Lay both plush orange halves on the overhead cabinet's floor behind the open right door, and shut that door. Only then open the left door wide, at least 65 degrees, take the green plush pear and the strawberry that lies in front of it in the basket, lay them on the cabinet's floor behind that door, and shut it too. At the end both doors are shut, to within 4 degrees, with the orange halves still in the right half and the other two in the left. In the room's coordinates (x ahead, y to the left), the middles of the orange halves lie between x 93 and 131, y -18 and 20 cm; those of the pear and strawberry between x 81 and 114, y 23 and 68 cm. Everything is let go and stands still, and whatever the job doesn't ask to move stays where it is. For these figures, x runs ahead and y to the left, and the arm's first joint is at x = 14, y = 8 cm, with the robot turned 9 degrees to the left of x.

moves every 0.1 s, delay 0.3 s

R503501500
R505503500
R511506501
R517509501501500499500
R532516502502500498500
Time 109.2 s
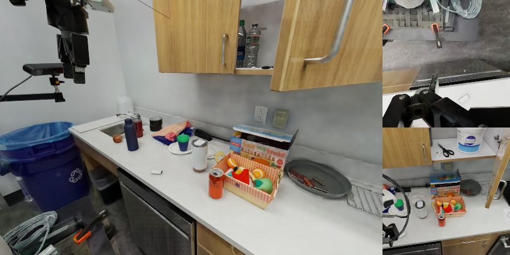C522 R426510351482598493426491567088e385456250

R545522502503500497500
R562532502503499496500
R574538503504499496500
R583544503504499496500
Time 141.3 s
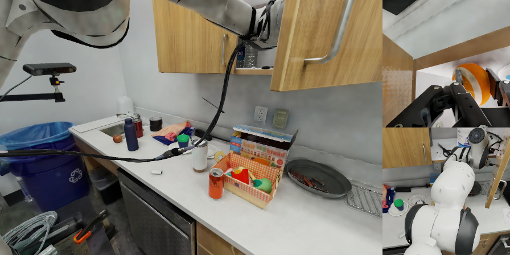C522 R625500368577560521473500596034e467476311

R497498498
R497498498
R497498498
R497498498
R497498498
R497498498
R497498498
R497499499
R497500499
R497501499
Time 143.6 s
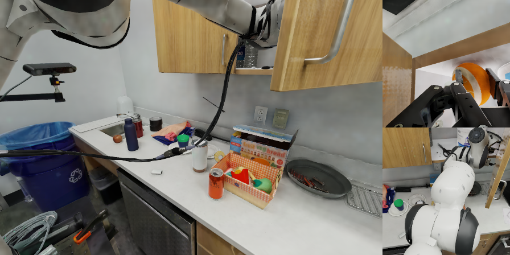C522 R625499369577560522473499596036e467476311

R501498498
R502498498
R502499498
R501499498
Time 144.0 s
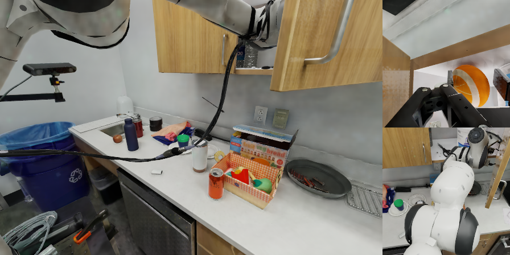C522 R625500369577560522473500596054e467476311

R501500499
hold
hold
R496495499
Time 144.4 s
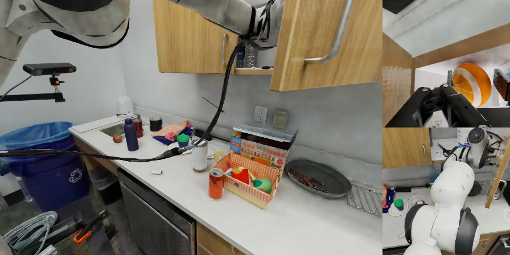C522 R625499369577559522473500596054e467476311

R491491497
R479481495
R469474492
R454473492501500503500
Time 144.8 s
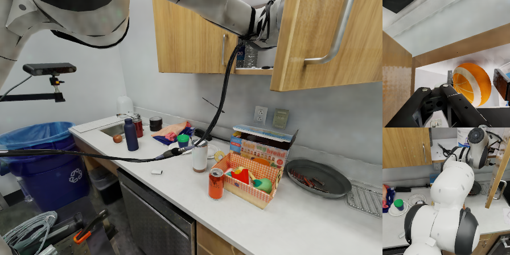C522 R625499369578559521473501596054e466475311

R443475493501499504500
R427484496500497507500
R415492498500496509500
R404498500500494510500
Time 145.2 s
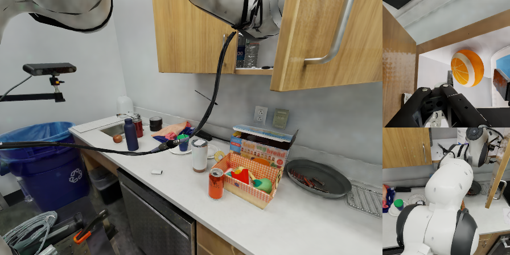C522 R618491367578558521472503596054e460468309

R396501499499494511500
R393502495499493512500
R392501491499493512500
R393500485498493512460
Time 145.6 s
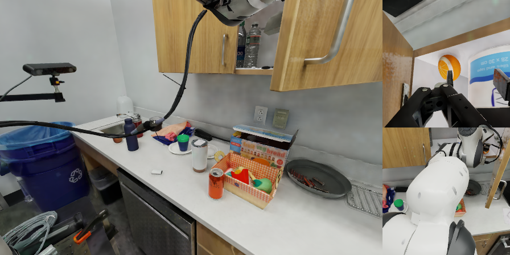C522 R597486368574563525466503594054e444455301

R395499480497494511460
R397498474497494510460
R400498470497494510462
R402497465497494509476
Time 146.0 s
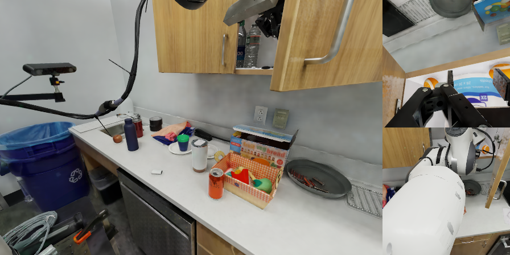C522 R568487365564572528458502591046e425447286

R404496463496493509487
R410492455495492509500
R416488448495491508500
R431481437499490503500
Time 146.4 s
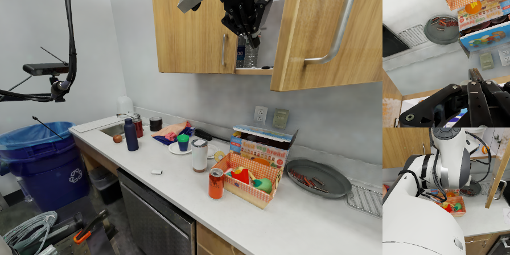C522 R539489356553579529452501587000e407447269

R442475429503488497500
R459470420507487494500
R471468412508487492500
R488462411509487491500
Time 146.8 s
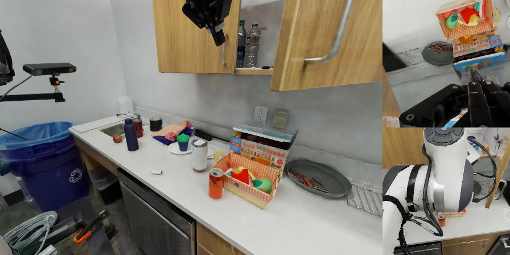C522 R516488340544585529444501583000e392454251

R502457413508487491500
R520452421508487491500
R534447429508487492500
R546446448507487493500
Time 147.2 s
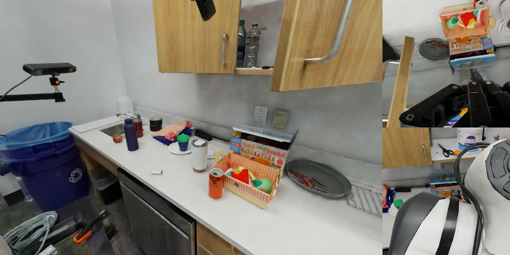C522 R509481315544580541433499574000e381468234

R553447464507487494500
R557453486506487495500
R560458501505489495500
R559464515503490495500
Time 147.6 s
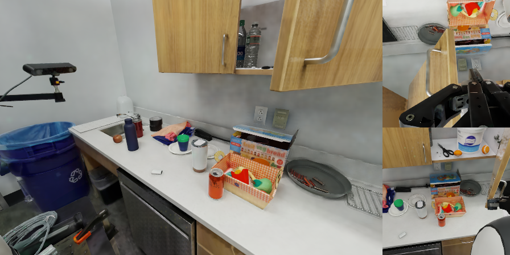C522 R517472294544571555423498564000e384475225

R556467523503492495500
R549468523503494495500
R542469519503496496500
R531470510502498496500
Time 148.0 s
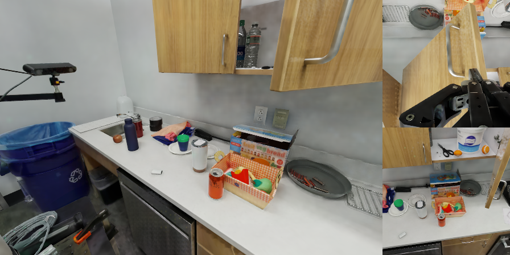C522 R532468294538566565415498552000e401474220

R522470503502500496500
R514470498502501496500
R509470496502502497500
R507471495501502497500
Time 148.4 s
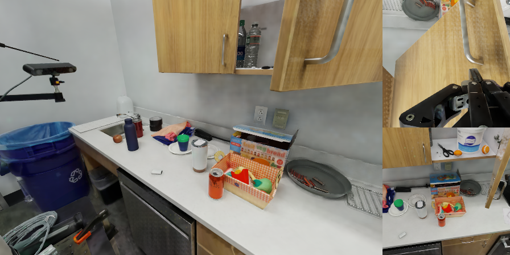C522 R543467302534564569411498546000e413470222

R507472496501502497500
R507473496501502497500
R507473496501502497500
R506476496500502498500
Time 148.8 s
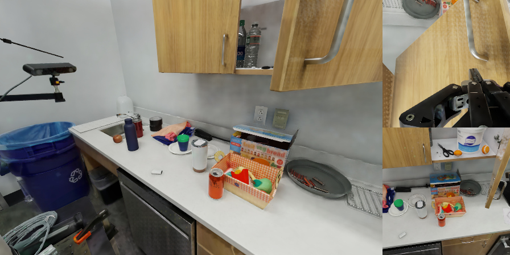C522 R544467302535564569411498546000e415470223

R505482497
R502490497
R499497498
R497501497
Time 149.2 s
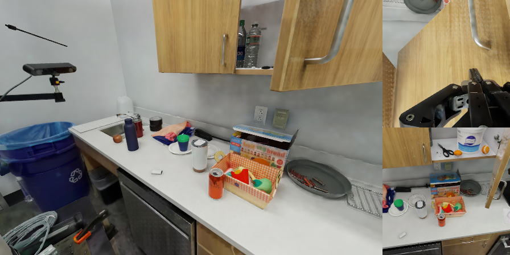C522 R546462302536562570412499547000e415468224

R496503496
R496503496
R497502497
R497501500
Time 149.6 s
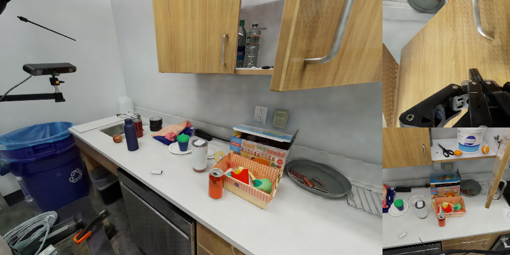C522 R547459302537563568412500548000e416466226

R497501502
R497501502
R498501502
R498501502
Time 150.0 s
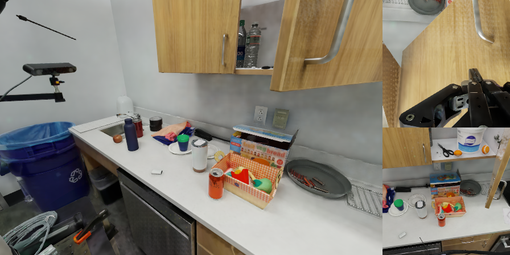C522 R546460300537563568412500548000e415466226

R498501502
R498500501
hold
hold
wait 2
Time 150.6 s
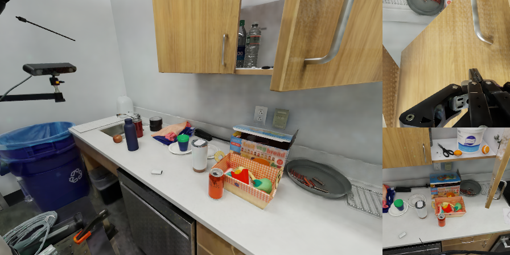C522 R546460301537563568412500548000e415466226

hold
hold
hold
R502500501
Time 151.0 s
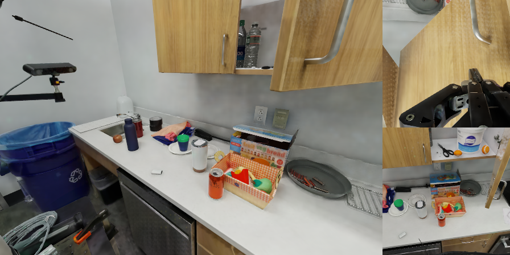C522 R545460301537563569412500547000e415467226

R502500501
hold
hold
hold
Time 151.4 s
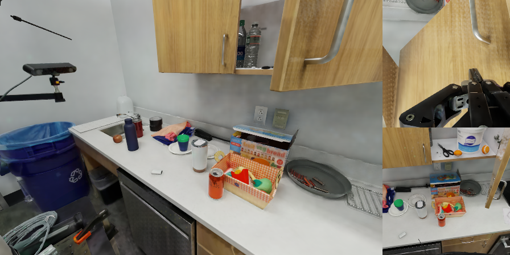C522 R545460301537562569412500547000e415467225

R499500506
R497500511
R494500517
R492501520
R490501526
R488502530500503501500
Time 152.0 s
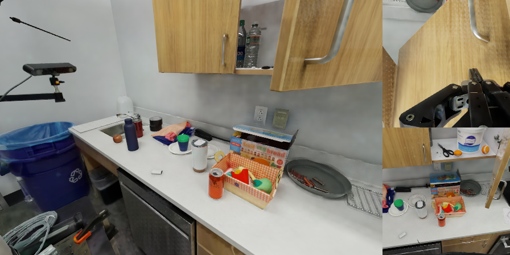C522 R545460303537562569411500546000e414467226

R485502539500504502500
R484503545500505502500
R483504555500506502500
R484506563499507502500
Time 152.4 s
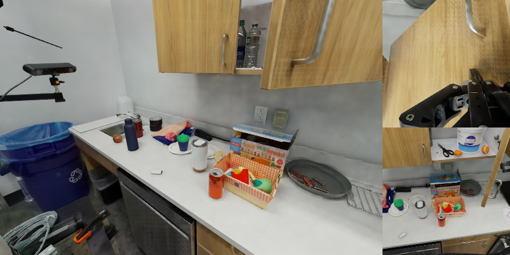C522 R542459311537561570411502546000e414466226

R489508572498508503500
R495510578497508503500
R504511582496509503500
R511511584496509503500
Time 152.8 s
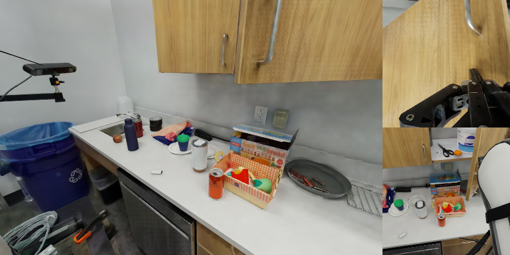C522 R535457328538559571412501547000e412464229

R519509587497509503500
R524508589498508504500
R531505586498508503500
R536502583498508503500
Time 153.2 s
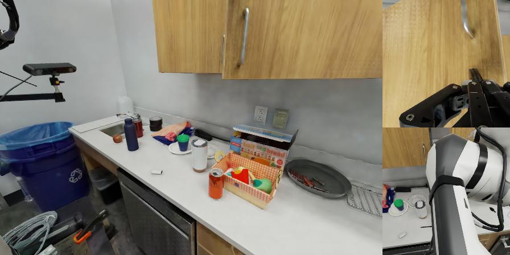C522 R531458352542559569414502551000e413457238

R538500573498508502500
R539499565498508502500
R539499555498507501500
R537498548498506501500
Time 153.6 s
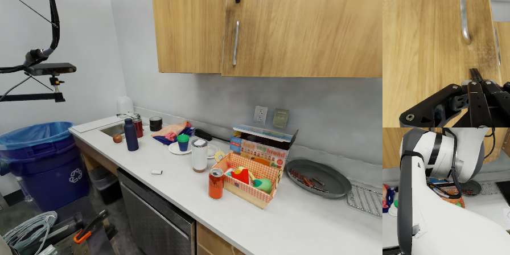C522 R534460376544560567416500555000e419450255

R535498540498506501500
R532497535498505500500
R529498530498504500500
R526499527498503500500
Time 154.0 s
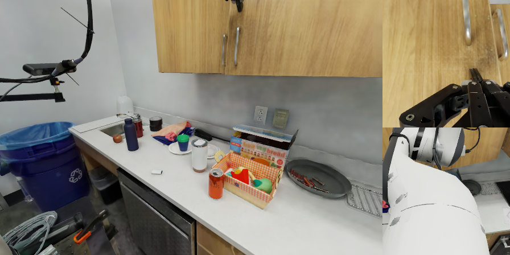C522 R540461392546561565419499558000e424447272

R522500522497502499500
R519500518497502499500
R516500516496501499500
R515501514497500500500
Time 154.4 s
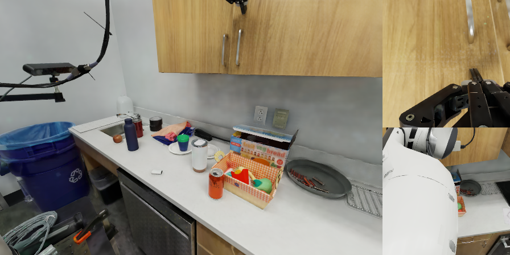C522 R545460399547560564421498561000e426447283

R513501511497500500500
R512502508497500500500
R510502507496500499500
R509502506496500499500
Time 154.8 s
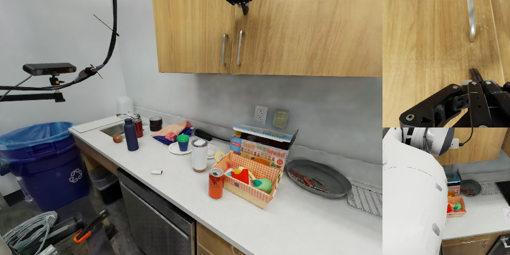C522 R547459402548560564421498562000e427447288

R509503505496500500500
R509503505496500500500
R508502506
R507501506
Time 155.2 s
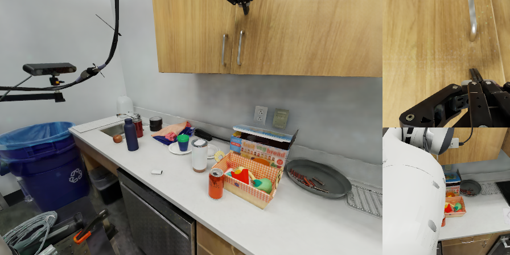C522 R548459403548561563421498562000e427447289

R504501505
R502501502
hold
R498499497
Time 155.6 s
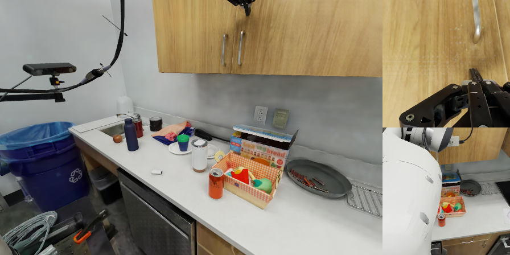C522 R550460404548562562421500562000e428448293

R497499496
R497499497
R496500498
R496500498
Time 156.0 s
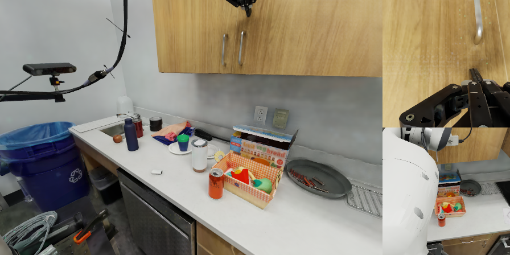C522 R551460405549562561422501562000e428448295

R496500498
R496500498
R496500498
R496500499
R497501499
R497502500
R498503501
